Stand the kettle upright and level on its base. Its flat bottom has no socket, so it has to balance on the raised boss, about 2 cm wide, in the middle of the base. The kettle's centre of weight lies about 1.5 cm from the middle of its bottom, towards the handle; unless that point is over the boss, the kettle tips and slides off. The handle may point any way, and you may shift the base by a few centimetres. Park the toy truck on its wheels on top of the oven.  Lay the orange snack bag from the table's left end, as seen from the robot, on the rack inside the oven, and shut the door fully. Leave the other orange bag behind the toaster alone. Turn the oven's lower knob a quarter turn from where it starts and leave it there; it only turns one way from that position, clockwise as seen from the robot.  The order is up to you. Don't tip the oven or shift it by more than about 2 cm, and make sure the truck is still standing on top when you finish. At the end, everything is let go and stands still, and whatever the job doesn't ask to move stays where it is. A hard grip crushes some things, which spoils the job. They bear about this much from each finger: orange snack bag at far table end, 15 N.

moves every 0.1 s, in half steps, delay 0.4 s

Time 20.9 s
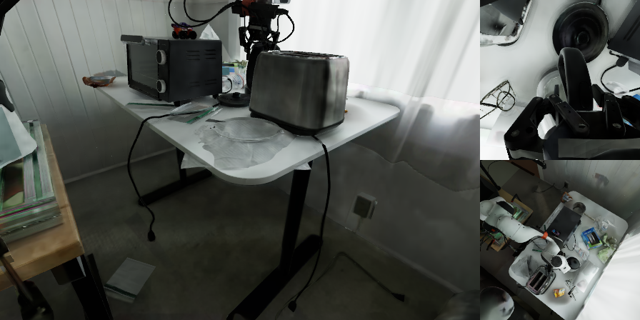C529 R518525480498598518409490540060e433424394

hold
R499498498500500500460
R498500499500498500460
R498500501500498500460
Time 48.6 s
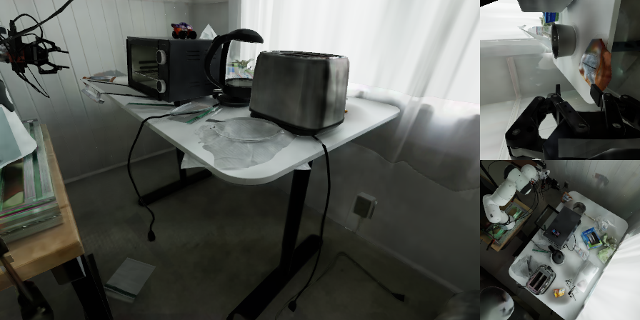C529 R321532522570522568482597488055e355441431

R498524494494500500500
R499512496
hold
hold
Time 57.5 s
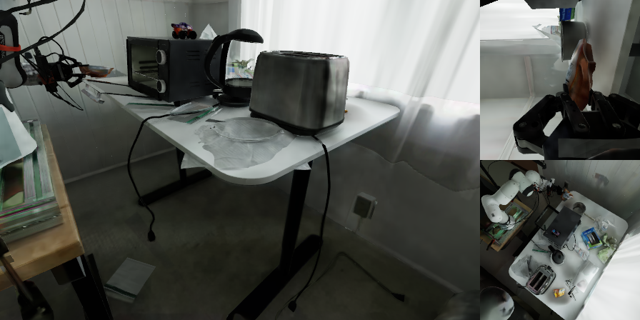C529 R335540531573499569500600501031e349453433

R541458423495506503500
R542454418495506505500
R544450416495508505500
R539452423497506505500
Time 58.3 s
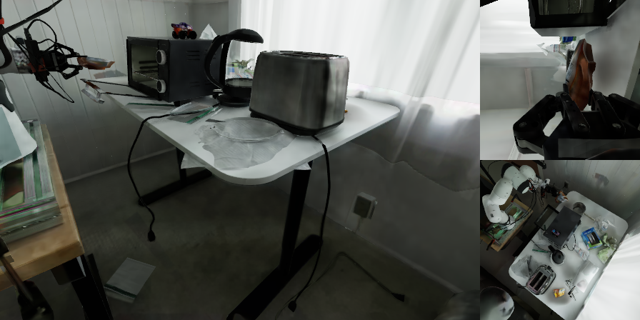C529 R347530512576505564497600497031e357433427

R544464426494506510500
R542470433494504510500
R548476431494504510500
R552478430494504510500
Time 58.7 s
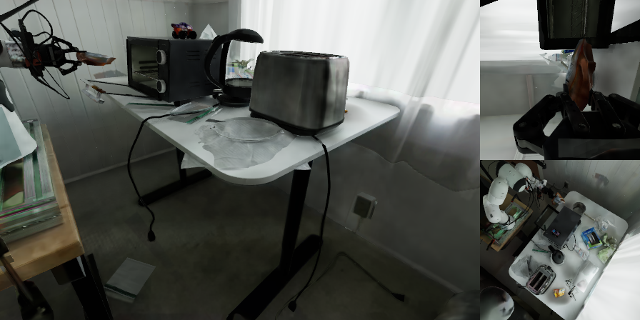C529 R354525501578506562496600496031e360424422

R548482433494506510500
R550482431494506510500
R550484431495506512500
R549484435497504511500
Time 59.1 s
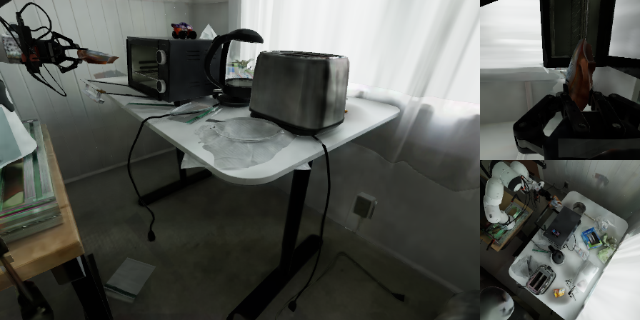C529 R362523491580510560493599493031e364416416

R551482435497504511500
R553482434497504511500
R546482440496504509500
R554484454498504509500
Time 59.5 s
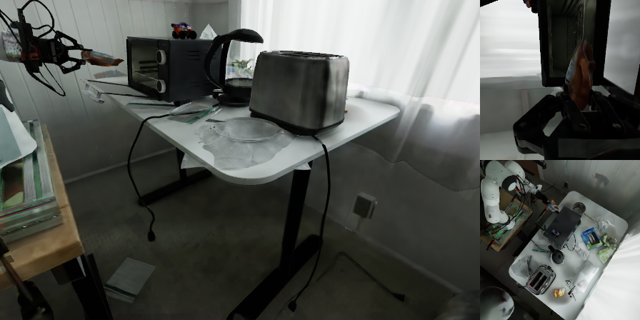C529 R372523481581515557489599490031e367410409

R562486467498504509500
R566494493498502509500
R564496514500500506500
R552498532
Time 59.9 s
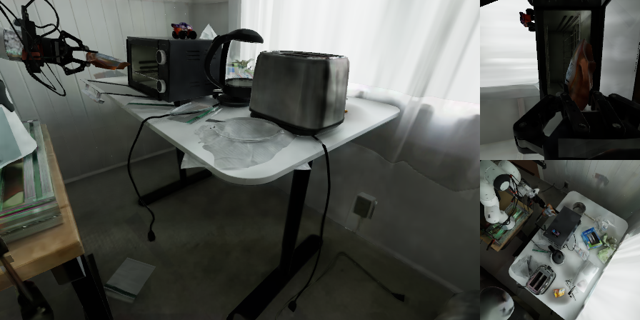C529 R382523471582519554485598488031e370404400

R537500538
R523502539
R513500540
R508502539
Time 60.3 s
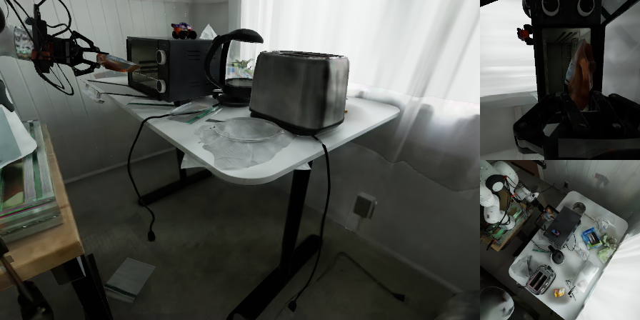C529 R394524468583522552482598487031e372401395

R504502536
R502504537
R502504537
R502506537
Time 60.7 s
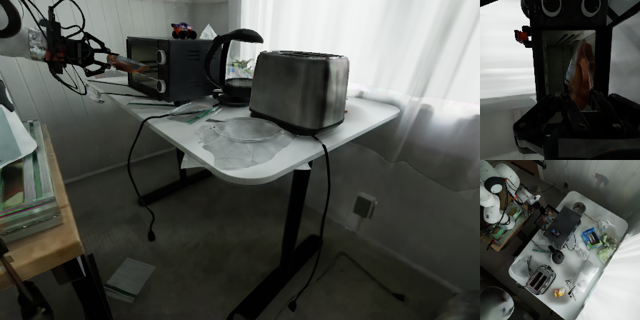C529 R399525470583522552482598487031e374401396

R500506537
R495506535
R488504532
R486504533
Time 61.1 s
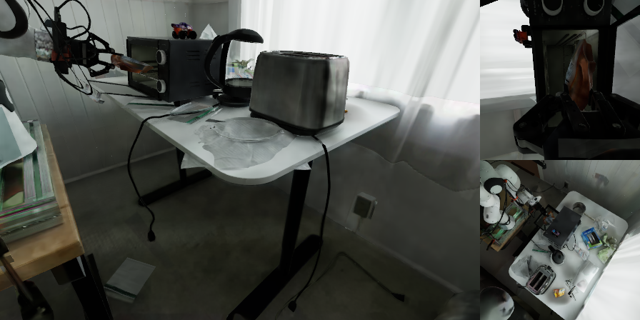C529 R402525471583522552483598487031e375401396

R484502533
R487502528
R491504521
R495504512
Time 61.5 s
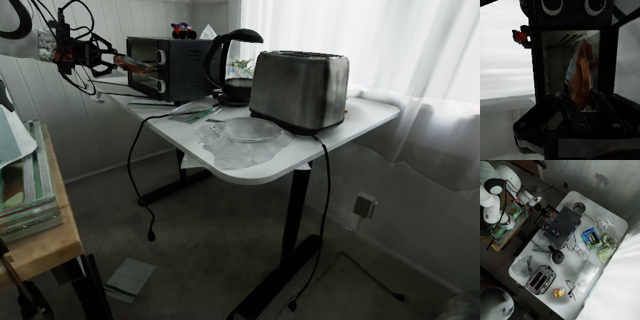C529 R403525472582522552483598487031e376401396

R497502503
hold
R498496499
R499496498
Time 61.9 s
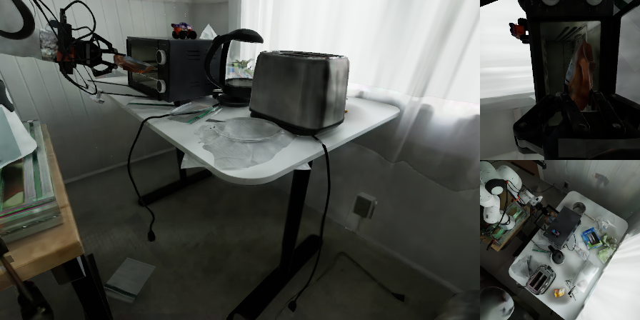C529 R401526476582522553481597488031e376402398

R501496498
R501496498
R501496498
R501496498
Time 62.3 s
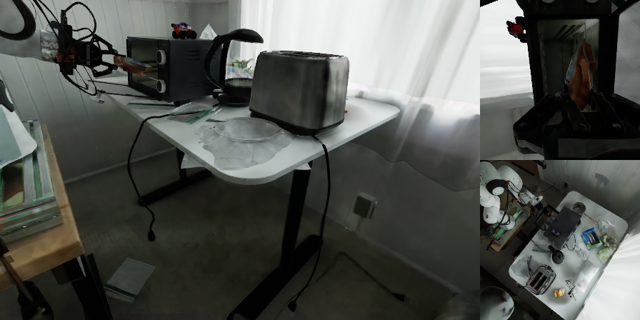C529 R401526476582523553480597488031e377402398

R501496498
R501496498
R501496498
R501496498
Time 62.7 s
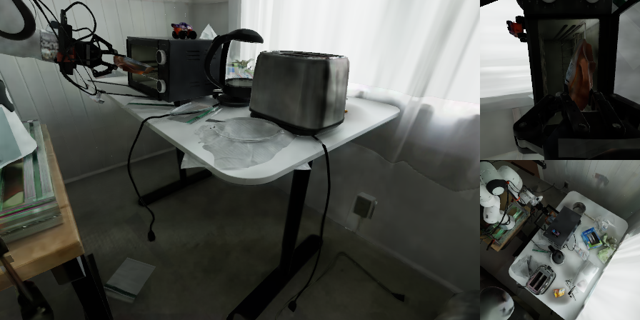C529 R401526476582523553481597487031e377402398

R501496498
R501496498
R501496498
R501496498
R501496498
hold
R523502515
R546508531
R562512545
R572520553
R549524545
R541530545497502505500
R533532545497500505500
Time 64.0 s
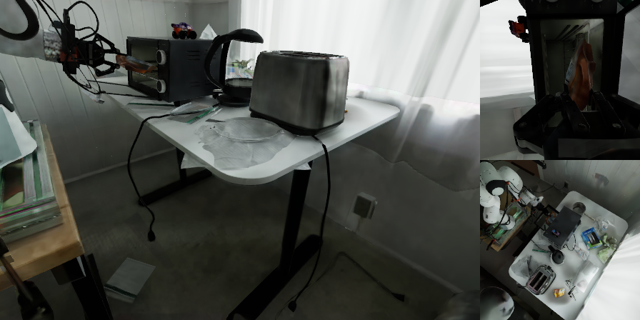C529 R406525478582521554483598488031e378402399

R525530539497500505500
R527530538497500505500
R524530535497500505500
R524530535495500505500
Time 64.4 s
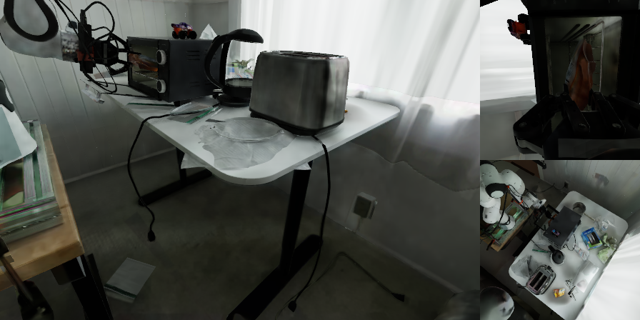C529 R413525483582520553484598489031e381403400

R518528528495500505500
R516528527497500505500
R516526527497498505500
R516528527497498505500
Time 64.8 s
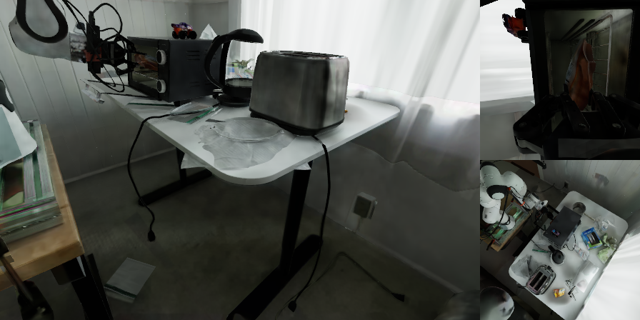C529 R417525486583520553484598489031e383404401

R517528526497500505500
R518528528497500505500
R513528525497500505500
R510528520497500505500
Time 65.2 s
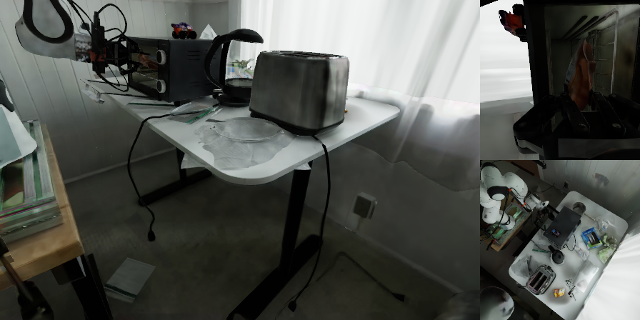C529 R419526488582520553484598489031e384405402

R505528517497498505500
R504526515497498505500
R504526514497498505500
R504526514497500505500
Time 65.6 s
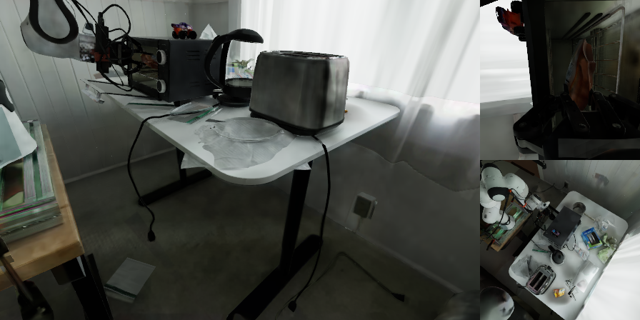C529 R421526489583520553484598489031e385405403

R503522512
R501516510
R500510506
R499504502
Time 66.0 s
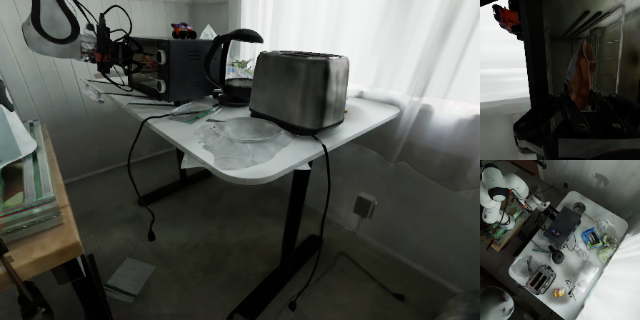C529 R421527490582521553483598488031e386406404

hold
R498496499
R498494499
R498494499
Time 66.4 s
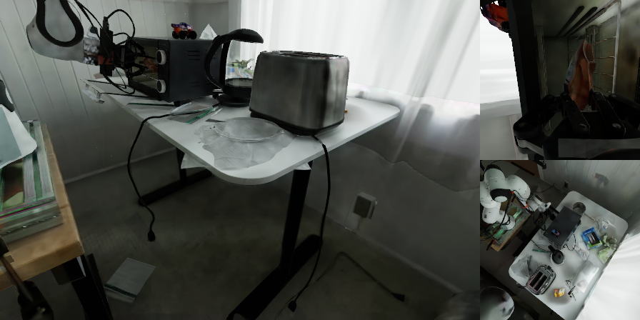C529 R422530491582522553481597488031e386407405

R498494499
R498494499
R498494499
R499494498
R499494498
R501494498
R501496498
R501496496
R501498496
R501500496
R501500496
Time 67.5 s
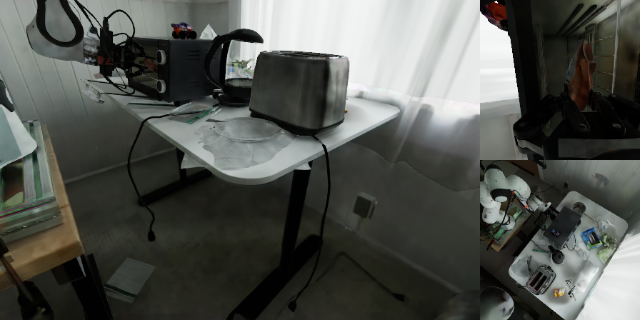C529 R421529492582522553481598488031e386407406

R499500496
R499500496
R499500496500500500509
R499500498500500500509
R499500498501500502506
hold
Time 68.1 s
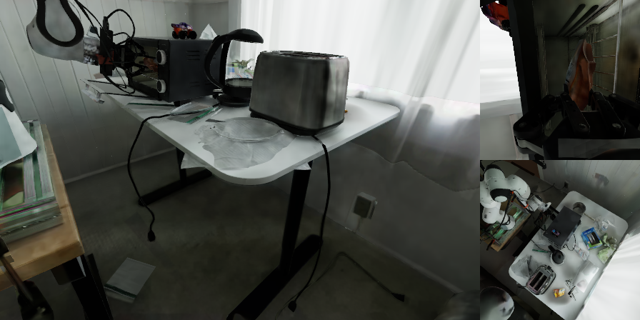C529 R421529491582522553482598488032e386407405

hold
hold
hold
hold
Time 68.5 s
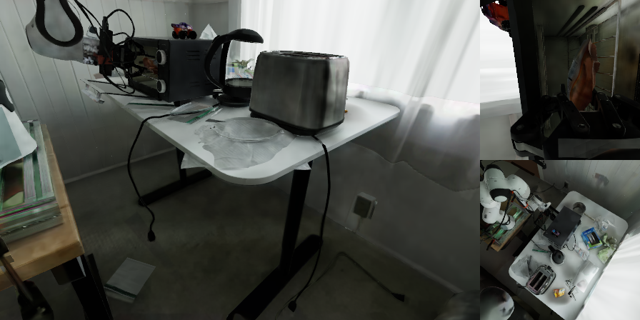C529 R421529491582522553481597488040e386407405

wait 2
R487502489499500502500
R471504479497500505500
R456506468495500505500
R444506461496500507500
R442508462495500505500
R449506464497500505500
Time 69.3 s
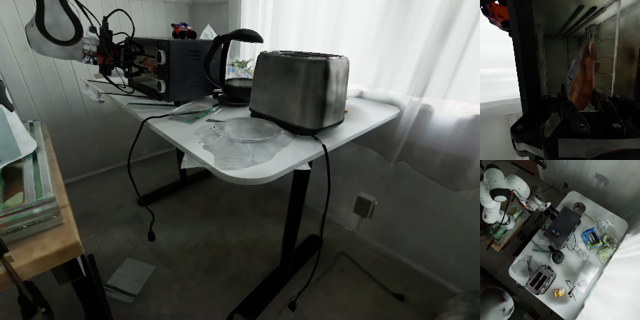C529 R420529490582524553480597487040e385406404

R459506470497500505500
R471506479
R476506482
R479506483
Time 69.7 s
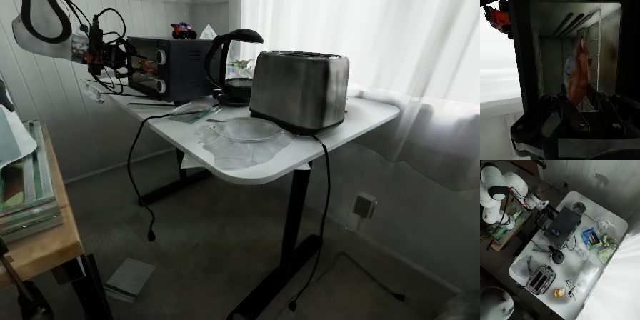C529 R413530486581527552477596485040e383405402

R477508483499500504500
R475506484
R475506484
R475504484499500504500
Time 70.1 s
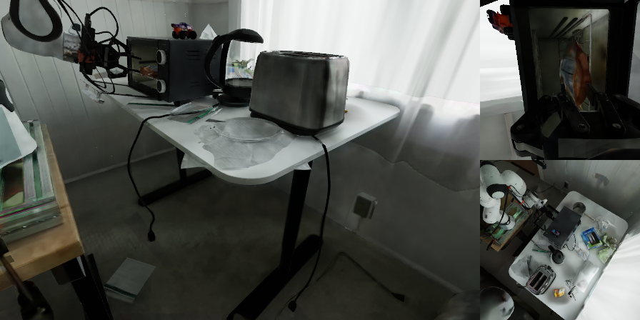C529 R410530483581528552476596484040e382404401

R480506487
R485504492
R490504494
R490504494
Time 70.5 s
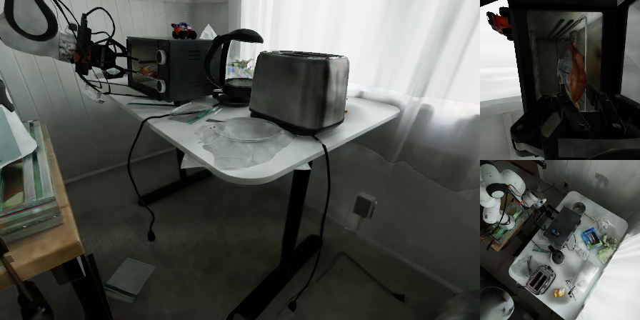C529 R408531481580530552475595483040e381403400

R490504494
R490504494
R493504496
R495502497
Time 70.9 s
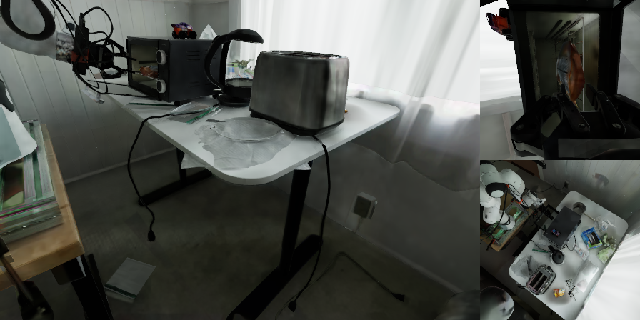C529 R407531481580531552475595483040e380403399

hold
hold
hold
hold
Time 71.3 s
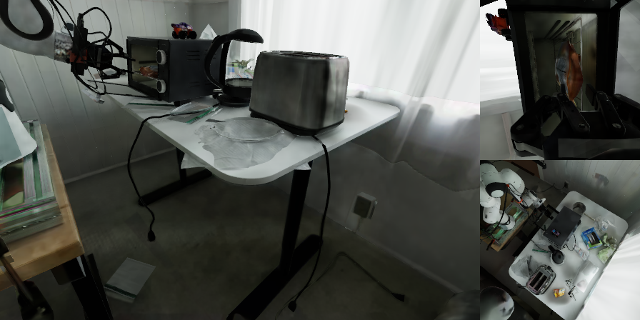C529 R406531480580531552474595483040e380403399

R515500510
R530500521
R544500532
R555502541
R554504546
R549508545
R540512541
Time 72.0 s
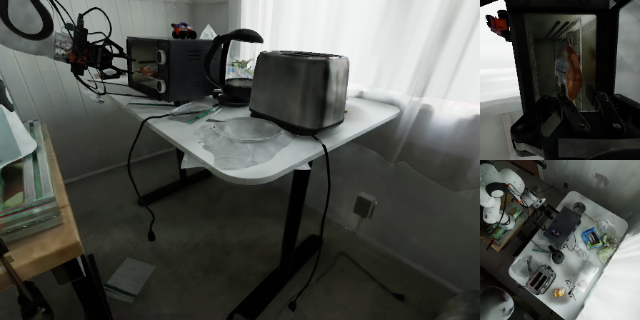C529 R408531480580531551474595484040e381403399

R528514534
R523516531496496499500
R520518530494496500500
R523518531494496500500
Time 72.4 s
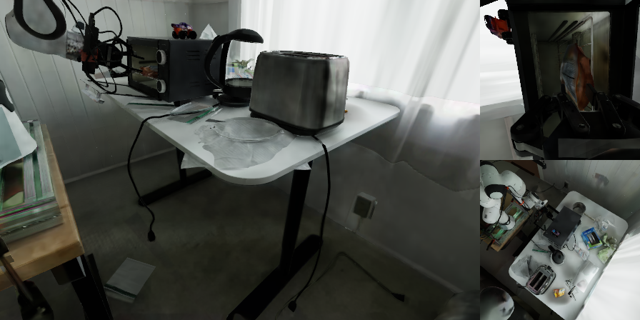C529 R415529484581530551473595486040e383403399

R525518531494496500500
R527518532493496498500
R525520531493496498500
R520520528494496500500
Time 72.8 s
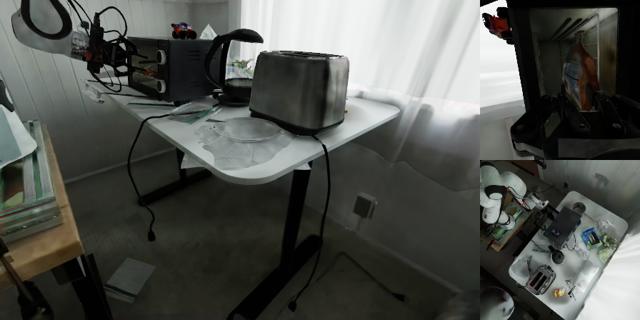C529 R417529486581530551473595486040e384403400

R514520523494496500500
R512520522494496500500
R510518520493496498500
R510518520493496498500
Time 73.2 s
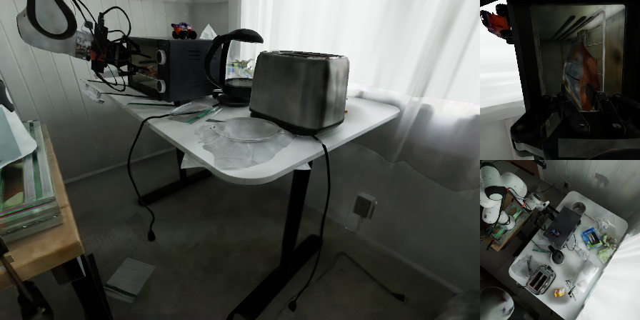C529 R419529487581530551473595486040e385404400

R511518518494498500500
R508514512
R504508507
hold
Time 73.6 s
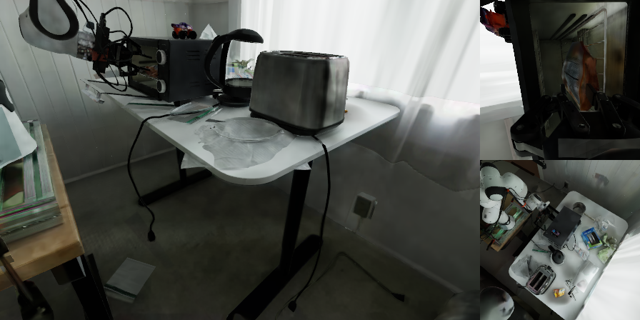C529 R419530488580530552474595485040e385404401

R498498499
R497496497
R497494497
R497494497
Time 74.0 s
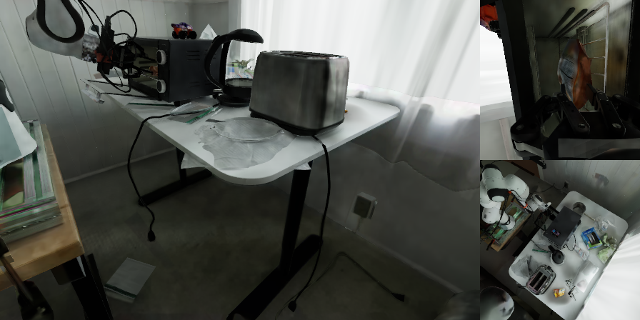C529 R421532490580531551474595483040e387405403

R497494497
R497494497
R497494497
R497494497
R497494497
R497494497
R497496497
R499496496
R499498496
R499500496
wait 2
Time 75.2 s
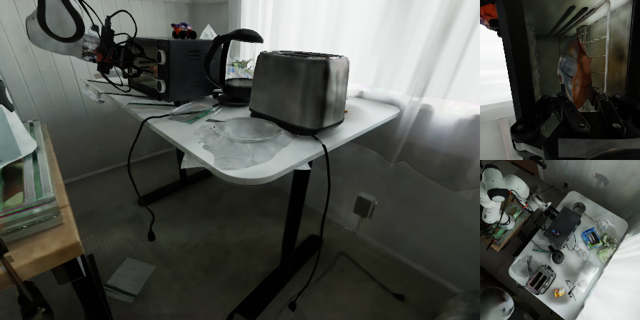C529 R420532490580531551474595483040e387405403

hold
hold
hold
R477494483
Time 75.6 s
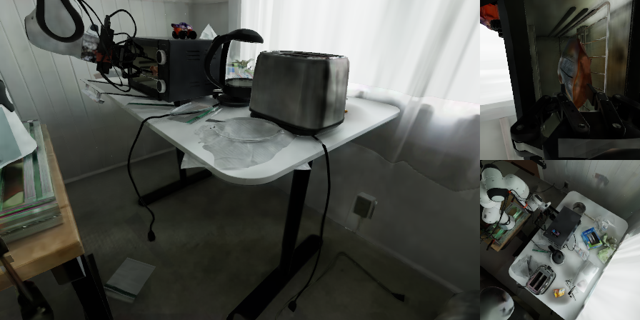C529 R420532490580531552474595483040e386405402

R451490465
R451488465
R443480457
R441476452
R456478458
R449476456504498499500
R445476451502498501500
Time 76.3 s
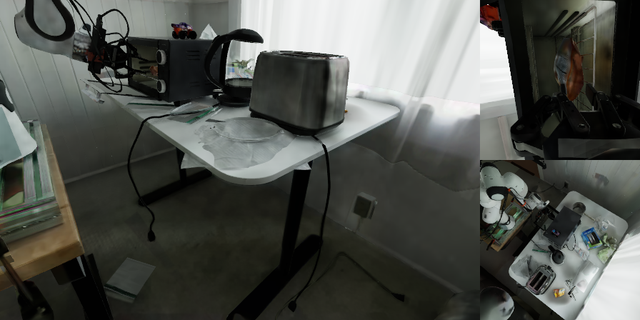C529 R413532486579533551473594481040e383404400

R450478453502498501500
R441476452499494504494
R436476449496490509494
R432476448495488512500
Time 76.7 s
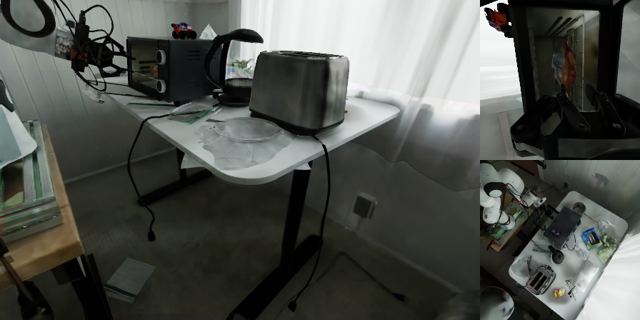C529 R404530480579534552473594480040e379401396

R431472444493486512495
R429470443490486511495
R432470446490486509500
R430482448489490507500
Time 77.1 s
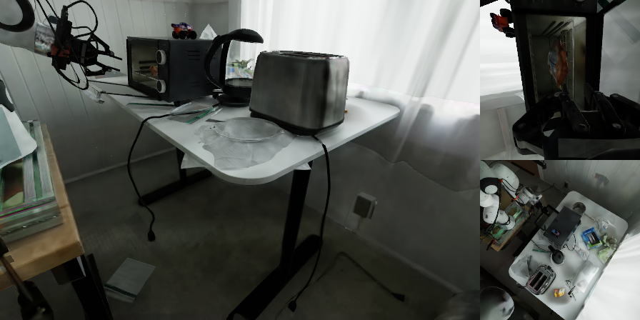C529 R394529473575539554469592477034e374398388

R429494451489494507500
R437502459489496505500
R437522467487502506500
R438538471485506504500
